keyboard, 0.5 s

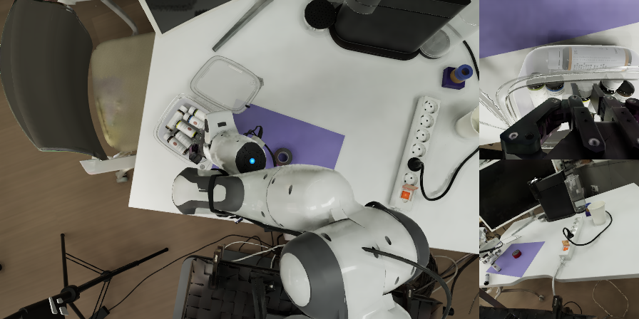R -125 1130 179, -42 87 28, -56 0 -83, 21. Camera 1159, -1 99 10, 100 1 0

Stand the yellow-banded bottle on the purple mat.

> r37 w1 x21
